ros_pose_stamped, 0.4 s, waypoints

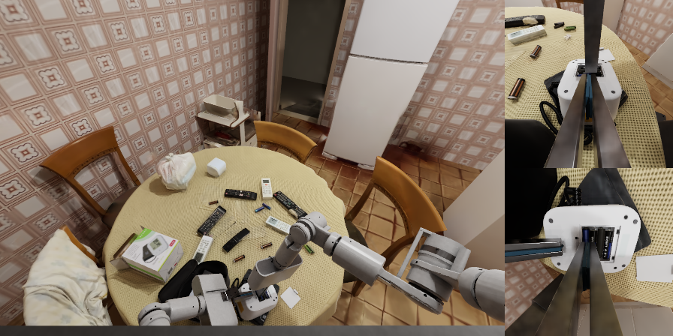R 333 -28 68, -12 31 -94, 40 -85 -33, 0. L 318 14 76, 33 -73 -60, -91 -41 0, 0. Base. Camera 56 -1 879, 75 0 -66, 0 -100 0
right_pose: {position: {x: 0.3330, y: -0.0277, z: 0.0679}, orientation: {x: -0.962, y: -0.214, z: 0.026, w: 0.165}}
right_gripper: {position: 0.0000}
left_pose: {position: {x: 0.3183, y: 0.0145, z: 0.0764}, orientation: {x: 0.752, y: -0.484, z: 0.376, w: 0.241}}
left_gripper: {position: 0.0000}
base: {forward: 0.0000, left: 0.0000, turn_left: 0.000}

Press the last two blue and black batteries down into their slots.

right_pose: {position: {x: 0.3314, y: -0.0260, z: 0.0655}, orientation: {x: -0.963, y: -0.211, z: 0.029, w: 0.164}}
base: {forward: 0.0000, left: 0.0000, turn_left: -0.001}
